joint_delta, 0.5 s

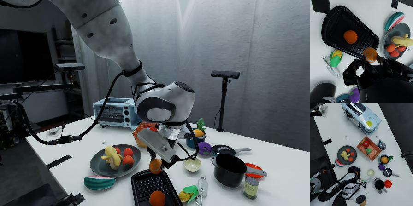R joints -24 19 10 -131 25 140 -36, 494 -64 99, -3 34 -94, -3 94 34, 46. Camera 110 -418 499, 71 65 -27, 66 -75 -5

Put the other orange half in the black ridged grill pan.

R487523505460531558451459
